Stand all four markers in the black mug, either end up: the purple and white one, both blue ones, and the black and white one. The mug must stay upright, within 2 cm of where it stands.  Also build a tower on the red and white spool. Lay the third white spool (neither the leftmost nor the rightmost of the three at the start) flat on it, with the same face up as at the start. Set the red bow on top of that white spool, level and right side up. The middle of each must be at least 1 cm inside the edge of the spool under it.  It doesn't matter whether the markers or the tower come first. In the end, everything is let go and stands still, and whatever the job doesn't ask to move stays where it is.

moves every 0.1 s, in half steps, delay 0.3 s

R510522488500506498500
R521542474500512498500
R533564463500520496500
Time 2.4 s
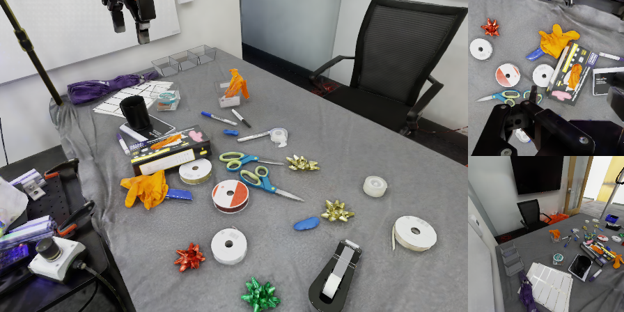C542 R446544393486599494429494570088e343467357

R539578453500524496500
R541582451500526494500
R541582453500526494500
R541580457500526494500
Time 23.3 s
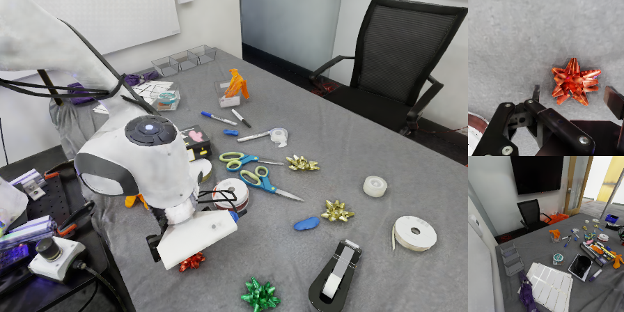C542 R465643333498600501414499449082e393489348

R502512500
R500510500
R500508500
R502504500
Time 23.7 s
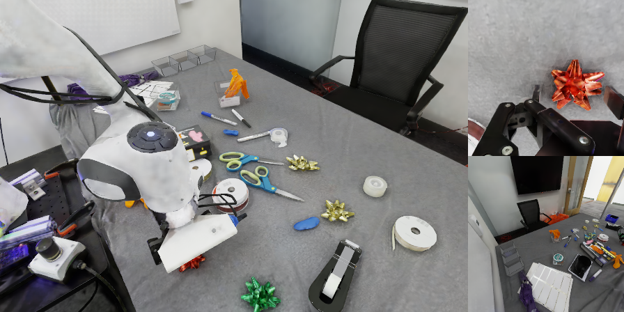C542 R464645333498600501414499449082e395491348

hold
hold
hold
R502500500498502496460
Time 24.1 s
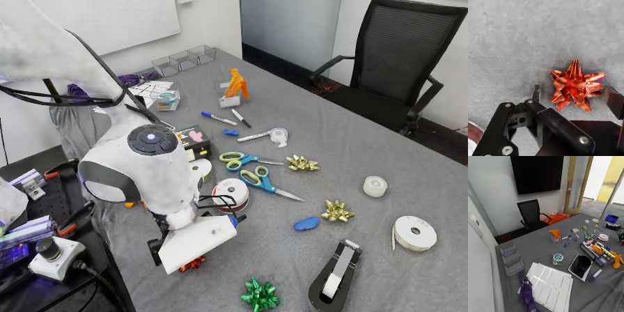C542 R464646333498600501414499449082e395491348

R500500500498502498460
R498502500500502498460
R496502502500502500460
R494500500500502500460
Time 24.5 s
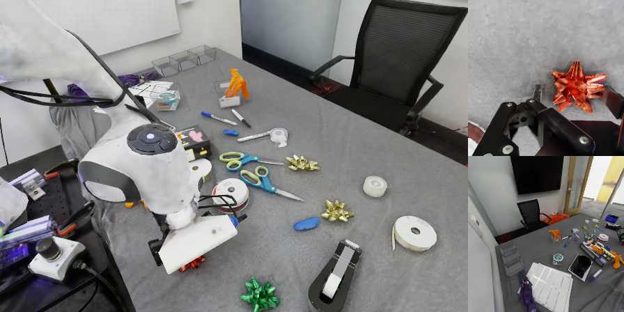C542 R465646333500600501414500449069e395492348

R494500500500502500460
R494500500500502500460
R494500500500500500460
R494500500
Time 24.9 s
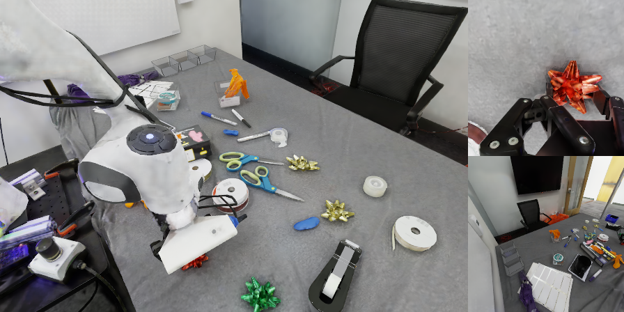C542 R465646333500600500414500449054e395492348

R494500500
R494500500
R494500500
R494480502
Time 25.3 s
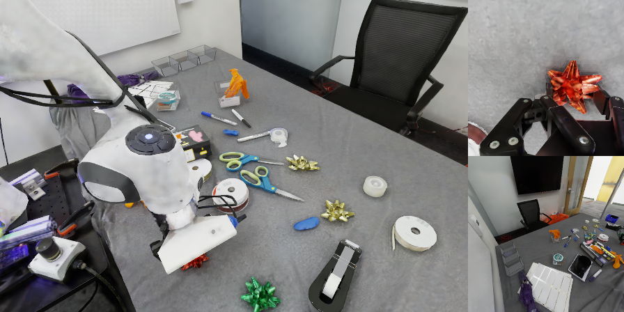C542 R465646333501600500414501449054e395491348

R496462502
R500440506
R508420510
R513404522
R517396530
R521398544
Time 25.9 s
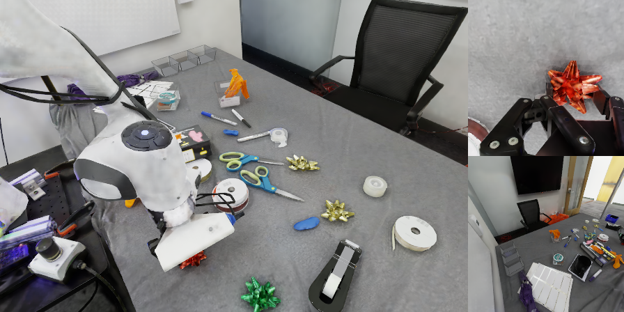C542 R465643333501600500414501449054e392489349

R525406553
R531426563500496504490
R538444571
R548462573
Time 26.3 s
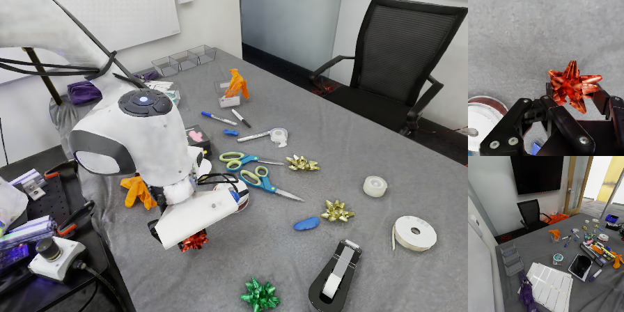C542 R468630338502600501414502449054e387484352

R554474575498496504490
R558480573
R560486573
R562494571498496504490
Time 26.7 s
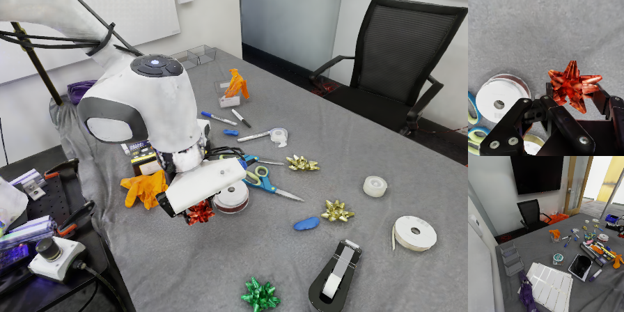C542 R472624350501600501415502448054e384481355

R564502570
R561512563
R559520559
R555528551
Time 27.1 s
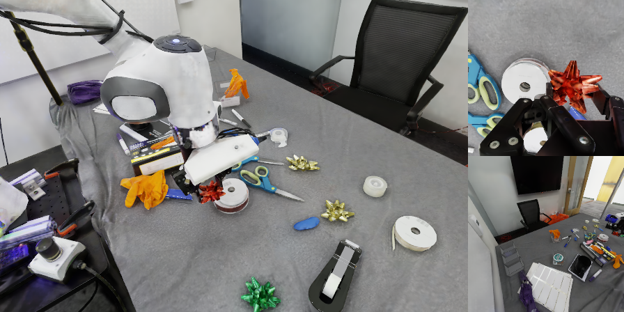C542 R478622362501600501415502447054e387483359

R549528543
R543524531
R538522521
R534520515
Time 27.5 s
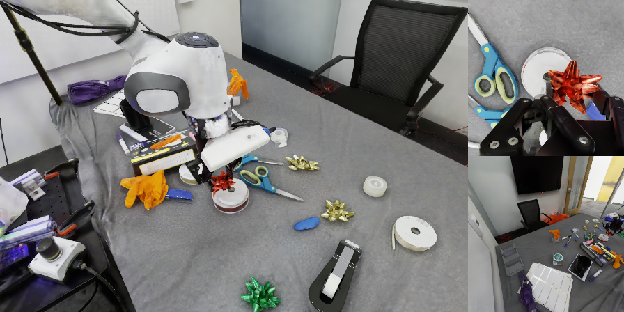C542 R484626371501600502416502446054e391487362

R530518511
R528516509
R526514507
R524514505
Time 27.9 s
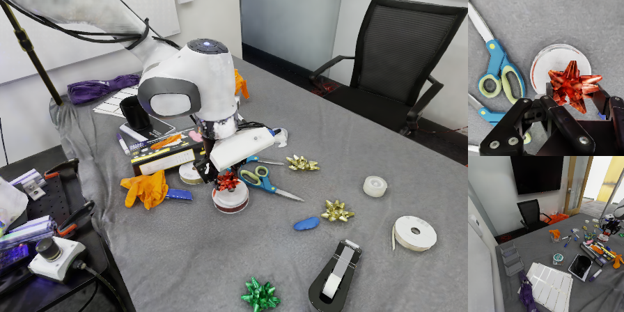C542 R486630374500600502416501446054e395490363

R524516503
R524516503
R526510503
R526504503
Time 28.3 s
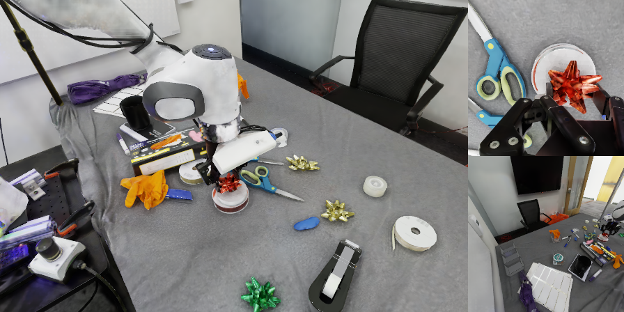C542 R486632375499600502416500446054e397492363

R526500503
R526498503
R526498503
R526498503
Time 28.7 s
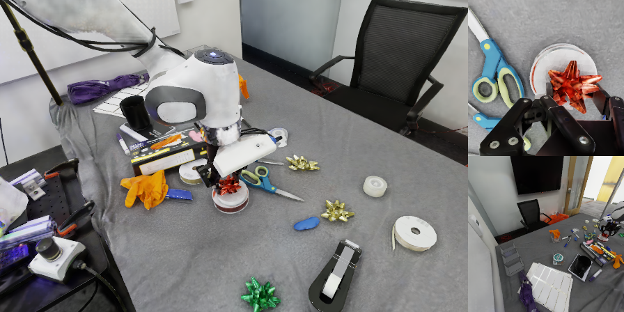C542 R486634375498600502416499446054e398493363

R522500503
R514502500
R506502498
hold
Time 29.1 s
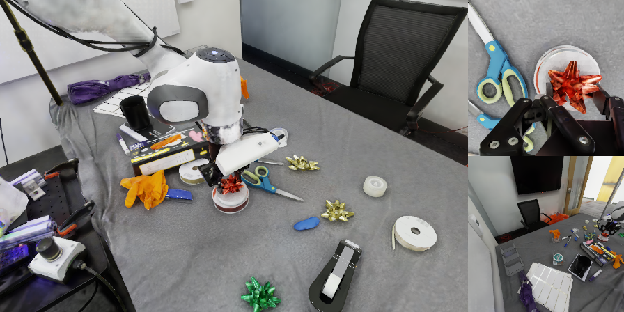C542 R488633375500600501416500446054e398493363

hold
R496498496
R496498496
R496498498
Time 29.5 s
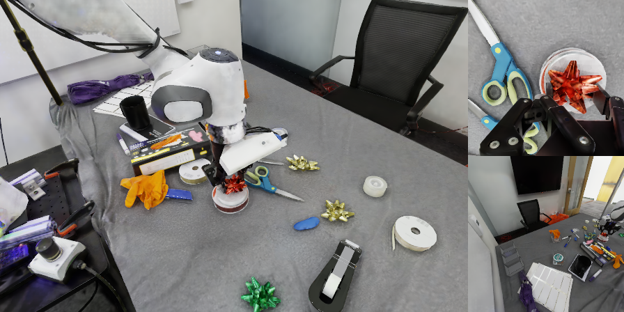C542 R489634375500600501416500446054e399494363

R496496498
R496496500
R496496500
R496496500
R496496500
R498496500
R498496500
R498496500500498500522
R498496500500498500522
R498496500500500500522
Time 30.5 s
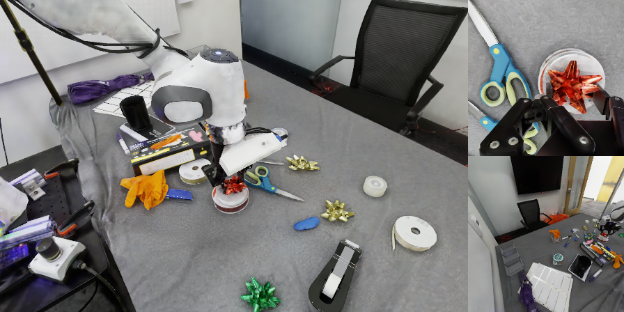C542 R489634375499600500416500446054e399494363

R498498500500500500516
R498500500500500500507
hold
hold
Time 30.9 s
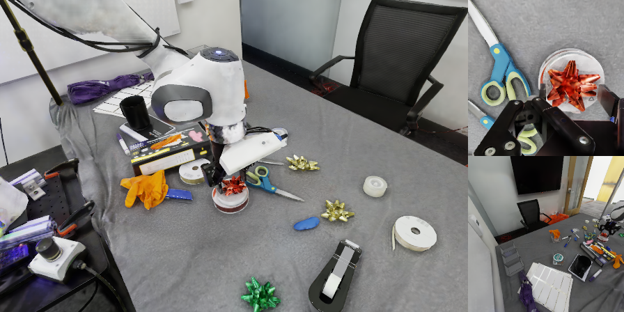C542 R489634375499600500416500446076e399494363

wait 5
R500480500
R500460500
R498440502
R494428504
R472442519502500500494
R447460535506500502494
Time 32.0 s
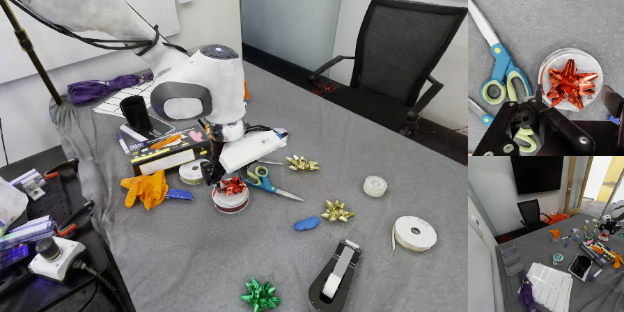C542 R489630375499600500416499446076e397492364

R427480548508500504490
R415492558510502506494
R415496560512502504490
R417496562512504502494
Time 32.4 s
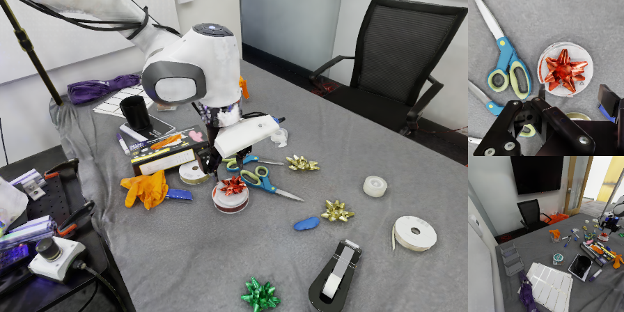C542 R485623377499600500417499445069e392487364

R421496560512504500490
R423496560512504500494
R425496560512504500491
R427496560512504498500
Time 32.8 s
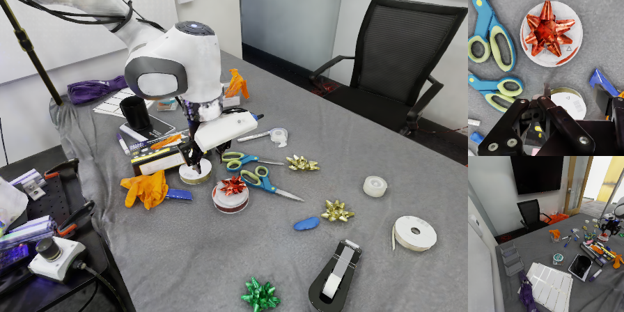C542 R471624386494600504417497444057e387483365

R429496558512504498492
R429494558512504498500
R429494558512504498493
R429494558512504498500
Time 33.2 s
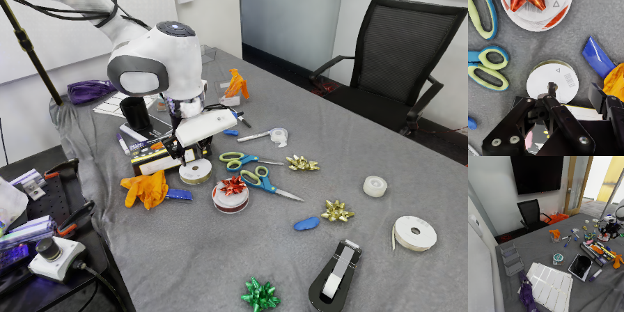C542 R459624394490599508417496444048e382480366

R431494556512502498495
R431494556510502496500
R433494554510500496500
R433494556510500496500
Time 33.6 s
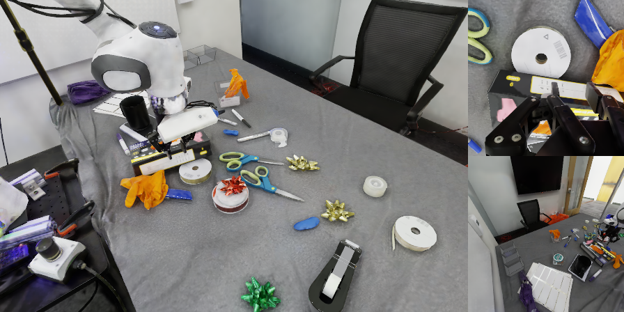C542 R447625402487598512416496446040e377477368

R433494556512500496500
R433494554512500496500
R435494553512500496500
R435494553510500496500
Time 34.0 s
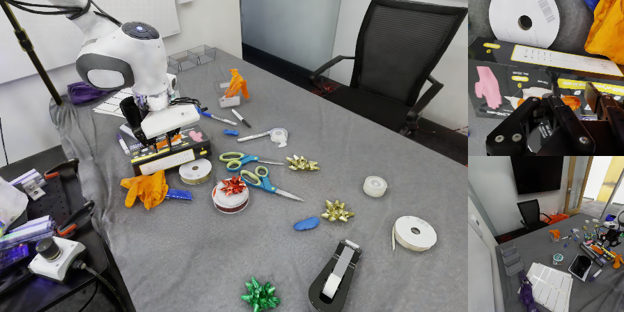C542 R435625411485598516416496446039e372475370

R435494553510498496500
R437494553510498496500
R437494553510498496500
R439494553510500496500
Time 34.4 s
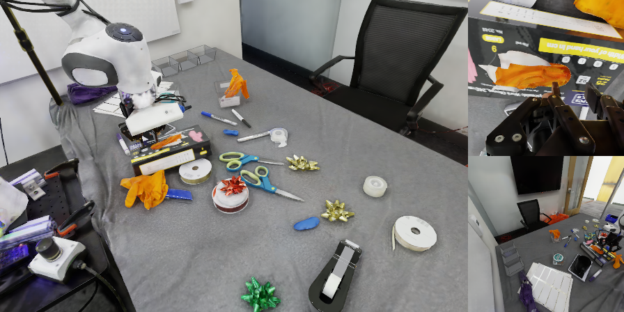C542 R423625419483596520416496446039e368473372

R439496553510500496500
R441498553510500494500
R461498537508498494500
R469504531506498494500
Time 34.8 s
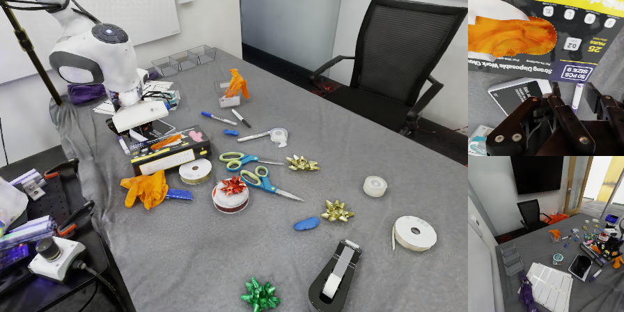C542 R411626427480595524416496446039e364472374

R475508529506500494500
R477510529506500494500
R483510528506500494500
R489514524504498494500
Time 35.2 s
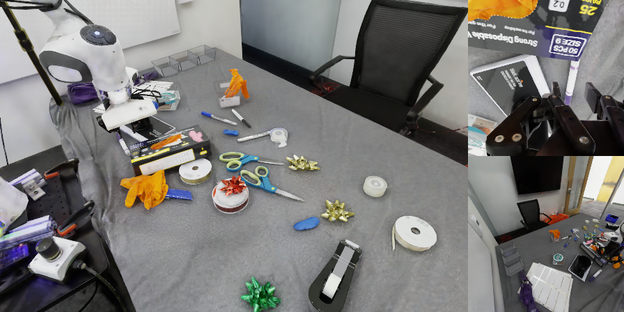C542 R403626432479594526416496446039e361472376

R493516522504498494500
R497518522504500494500
R497520522504500494500
R499518522504500494500
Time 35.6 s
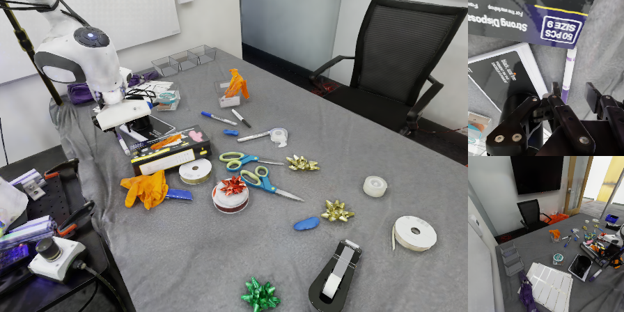C542 R398627434479594527416497446039e361472377

R498518520504500496500
R500518520504500496500
R504514518504500496500
R508510516504498494500
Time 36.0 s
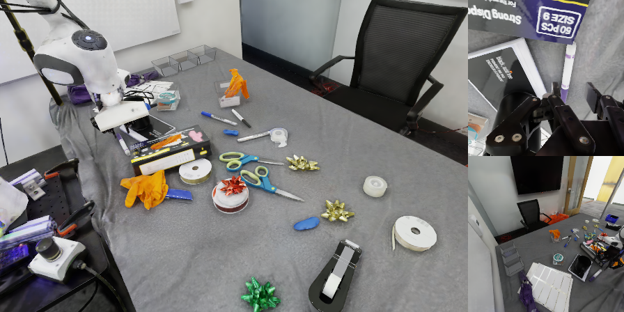C542 R396629435479594527416497446039e362473378

R512506516504498494500
R512504516504500494500
R512504516504500494500
R512504514504500494500
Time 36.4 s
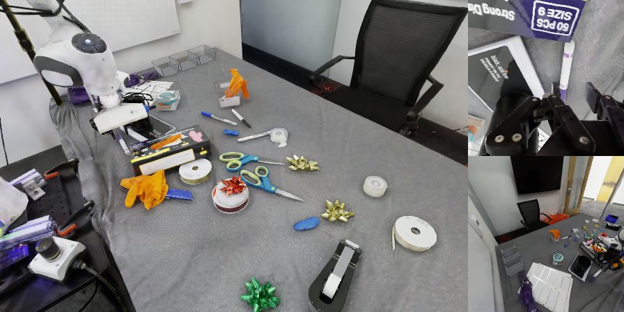C542 R395631436479594527416497446039e364473378

R510504514
R510502510
R508502508
R506500504
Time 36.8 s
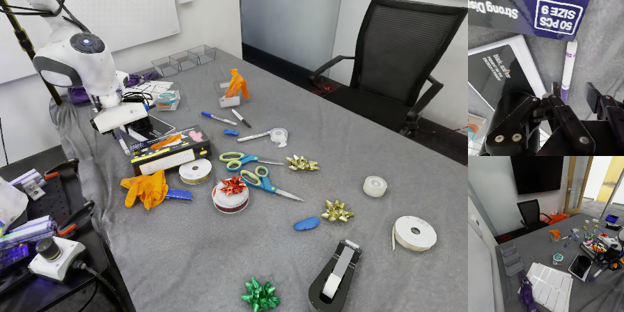C542 R396631437481594528416499446039e364473379

hold
hold
hold
hold
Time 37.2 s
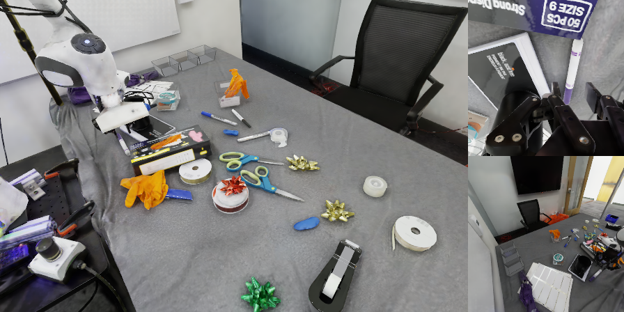C542 R396631438482594529416500446039e365474379

hold
hold
hold
R494518498500500500493
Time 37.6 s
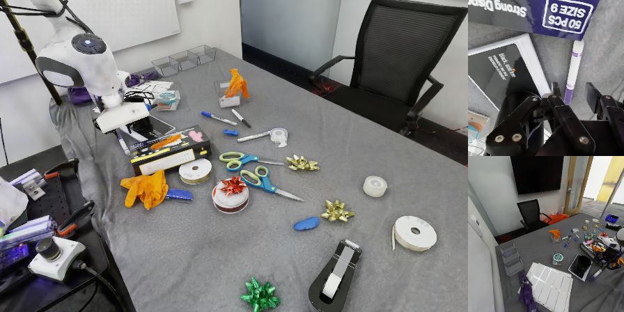C542 R397631438482594529416500446039e366474379

R492534498500502500493
R490550498500502500493
R492558498
R496550502
R500544504
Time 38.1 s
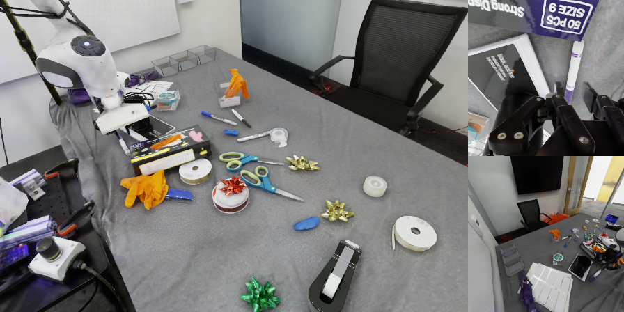C542 R396634437482594529416501446031e368475380

R504536506
R504530506
R504528504
R502524502
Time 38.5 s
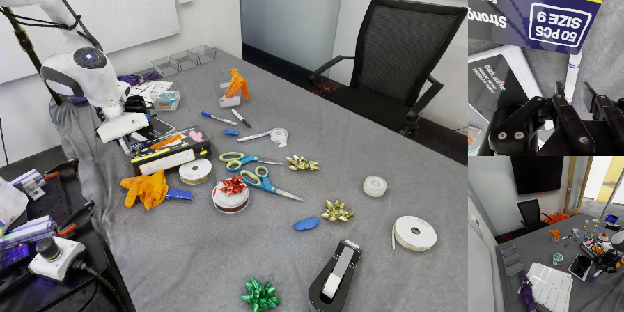C542 R395640437482594529416500446030e376479381

R500522500
R498520498
R498518498
R500514498
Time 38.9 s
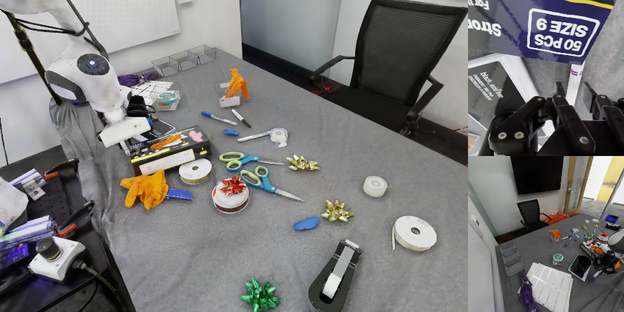C542 R395643437482594529416500446030e381482382

R502510500
R504506502
R504504502
hold
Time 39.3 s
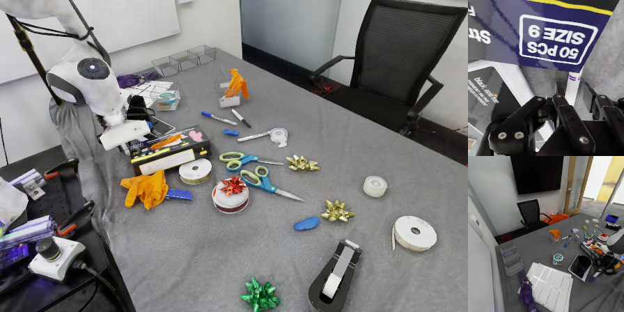C542 R394645436481594529416500446030e383484382

hold
hold
hold
hold
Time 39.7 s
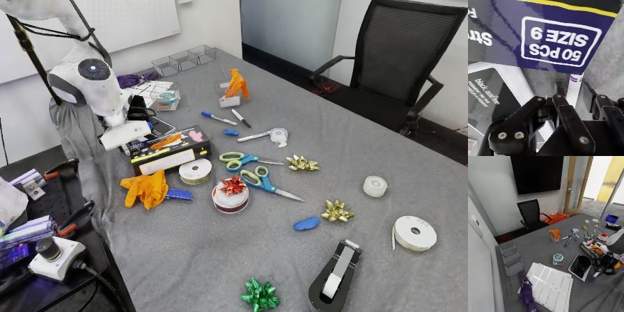C542 R394646437482594529415500447030e384484382

hold
hold
R500500500500500500470
R500500500500500500470
R500500500500500500472
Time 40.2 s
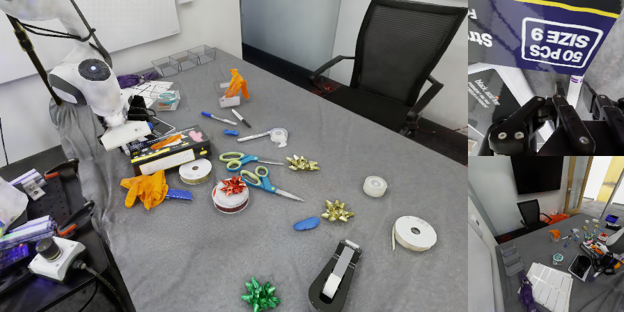C542 R395646437482594529415500447030e384485382

R498494498500500500482
R498494496500500500486
R498494496500500500486
R498494496500500500486
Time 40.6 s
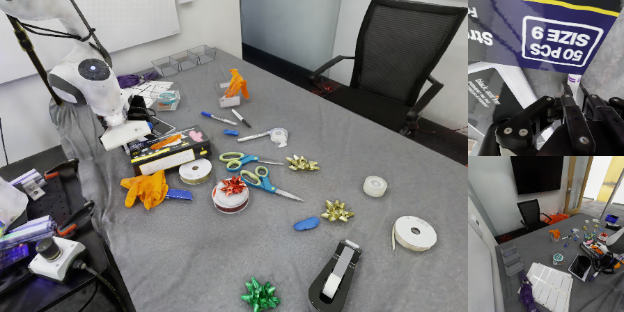C542 R394646437482594529415500447013e384484382

R498494496
R498494498
R498494496
R498494496
R500468496
R498444496
R496416496
R494396496
R492386492
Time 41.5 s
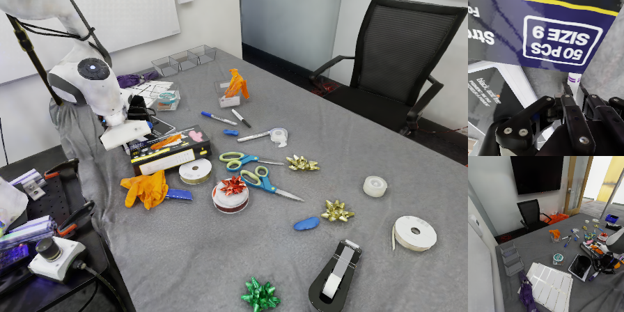C542 R395644437482594530415501447013e380482381

R490384488494500500490
R490384488488502498490
R492388488484504496490
R494390494476508489490
